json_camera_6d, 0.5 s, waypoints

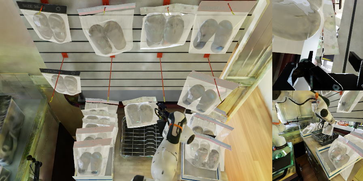R 150 118 1393, -47 -45 76, -20 -78 -59, 71. Camera 1504, 0 -59 -80
{"arm": {"position": [0.150, 0.118, 1.393], "rotation": [-0.861, 0.429, -0.273, -0.203, -0.781, -0.590], "gripper": 0.071}}

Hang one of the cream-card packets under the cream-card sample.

{"arm": {"position": [0.124, 0.079, 1.432], "rotation": [-0.875, 0.381, -0.299, -0.195, -0.842, -0.503], "gripper": 0.071}}
